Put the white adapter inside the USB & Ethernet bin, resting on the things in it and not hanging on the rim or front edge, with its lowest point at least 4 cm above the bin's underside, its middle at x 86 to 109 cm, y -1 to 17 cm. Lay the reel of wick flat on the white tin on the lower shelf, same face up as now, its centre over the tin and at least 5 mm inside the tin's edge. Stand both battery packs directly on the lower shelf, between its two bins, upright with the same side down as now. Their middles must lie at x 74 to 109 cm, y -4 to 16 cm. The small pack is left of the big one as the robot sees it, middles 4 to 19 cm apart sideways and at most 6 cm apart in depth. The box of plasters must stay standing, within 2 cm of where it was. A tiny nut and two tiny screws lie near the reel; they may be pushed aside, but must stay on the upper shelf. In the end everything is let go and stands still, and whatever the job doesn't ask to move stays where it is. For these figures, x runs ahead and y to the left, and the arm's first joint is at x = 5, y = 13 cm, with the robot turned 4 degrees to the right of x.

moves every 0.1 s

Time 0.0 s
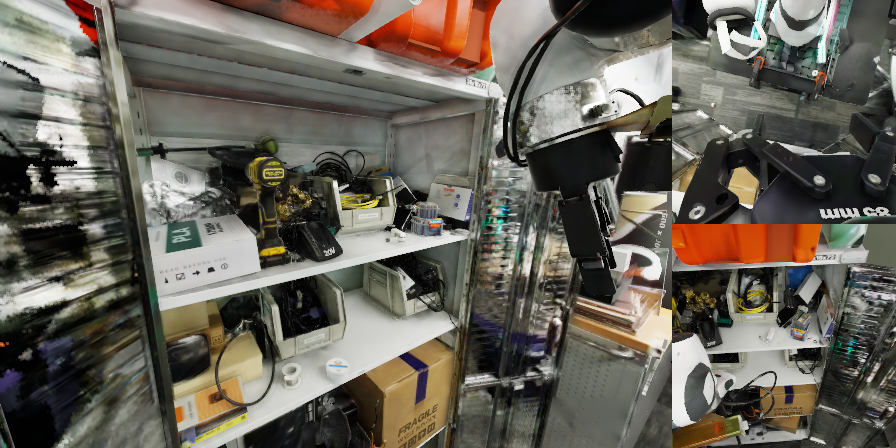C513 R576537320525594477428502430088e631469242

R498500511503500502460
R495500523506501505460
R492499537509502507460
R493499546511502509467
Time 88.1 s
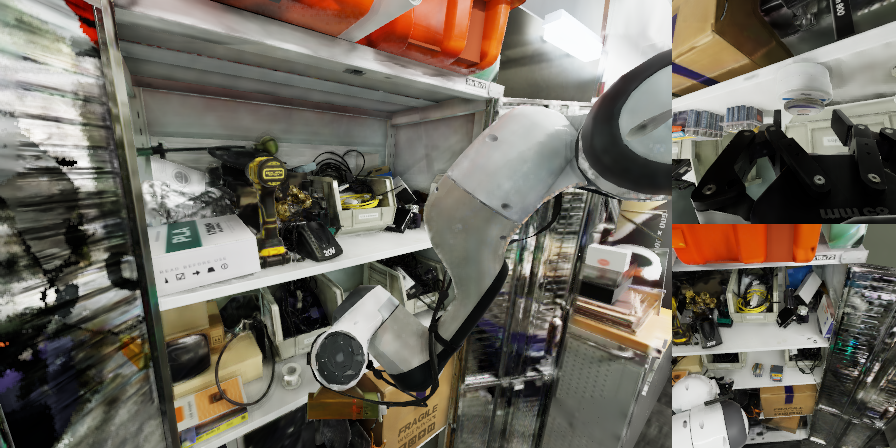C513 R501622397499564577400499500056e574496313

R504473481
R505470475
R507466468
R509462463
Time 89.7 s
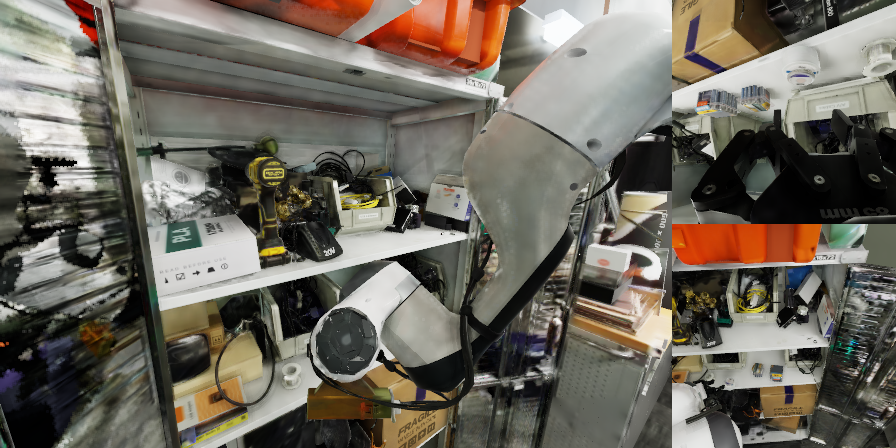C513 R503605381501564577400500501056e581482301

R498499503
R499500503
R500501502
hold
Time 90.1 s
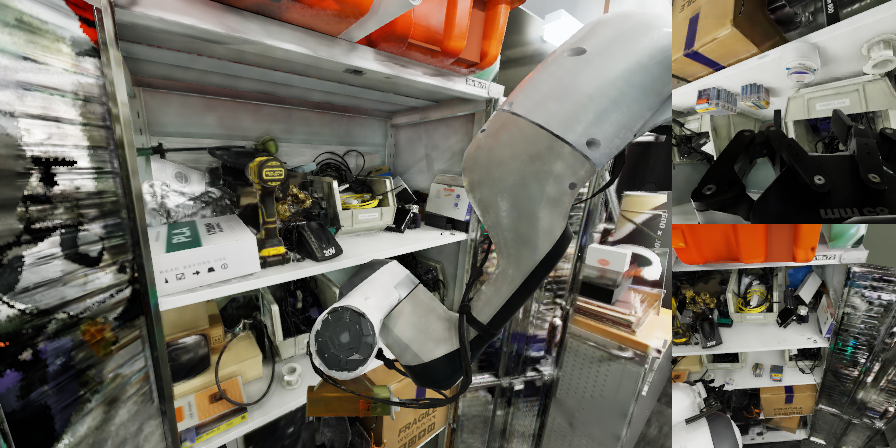C513 R503605382501564577400500501056e581482301

R499502500
R499502499
R499502499
R499502500
R499502500
R500502500
R500502500
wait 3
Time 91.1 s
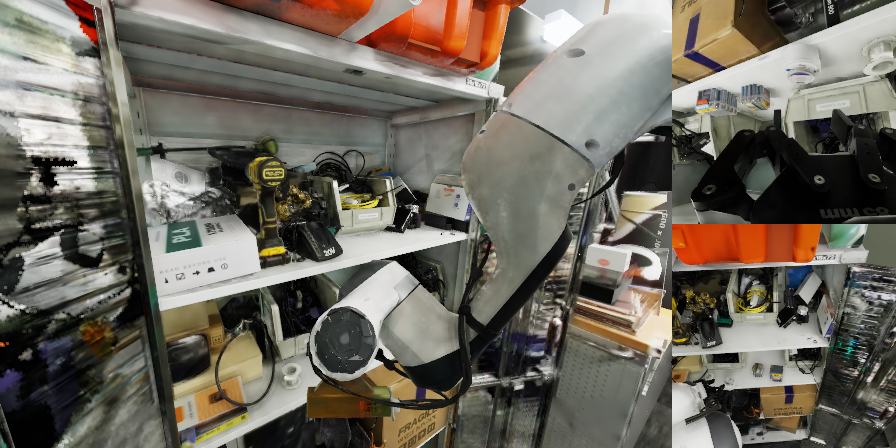C513 R503605382501564577400500501056e581482301

hold
hold
hold
hold
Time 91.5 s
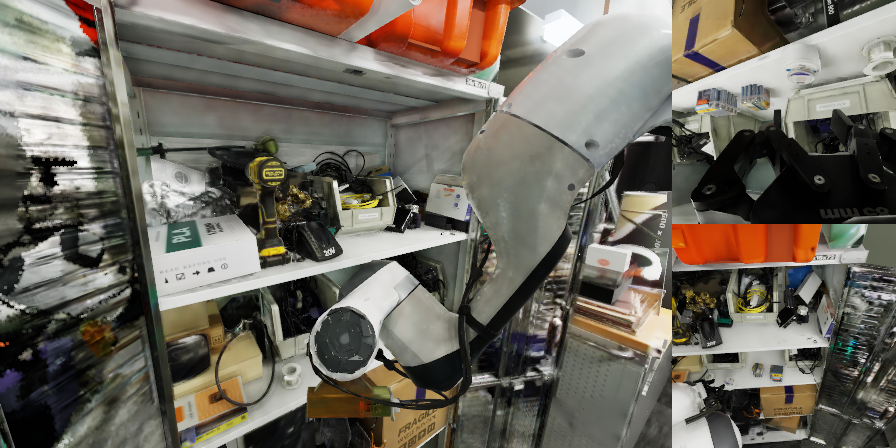C513 R503605382501564577400500501056e581482301

hold
hold
hold
hold
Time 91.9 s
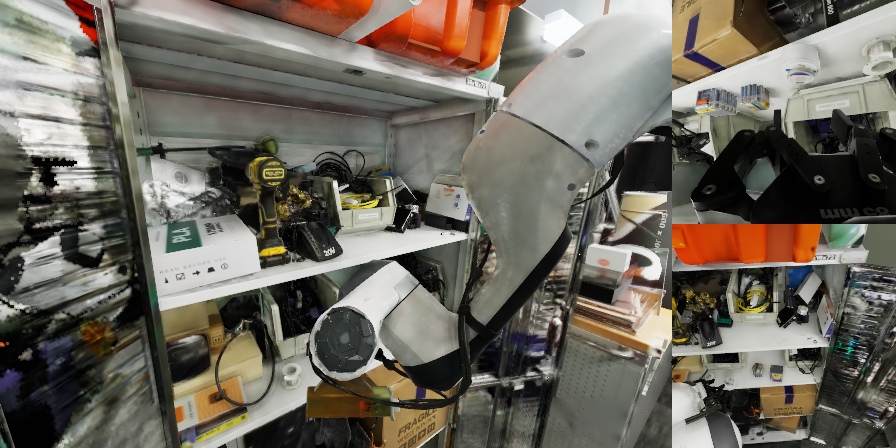C513 R503605382501564577400500501056e581482301

hold
hold
hold
hold
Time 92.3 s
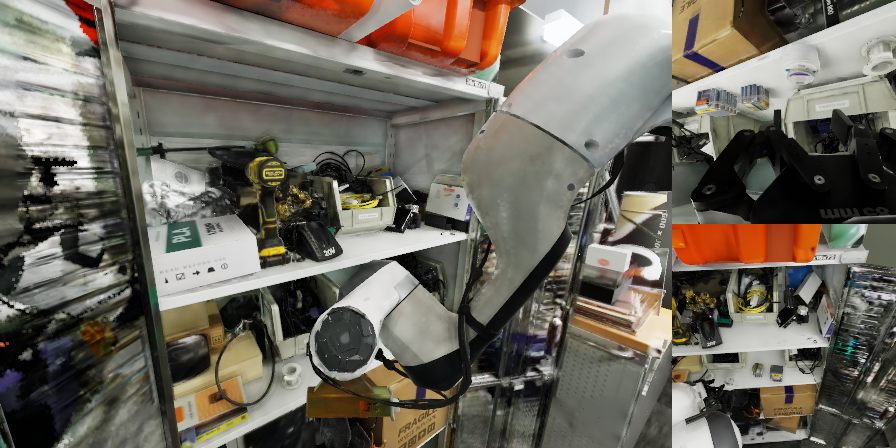C513 R503605382501564577400500501056e581482301

done
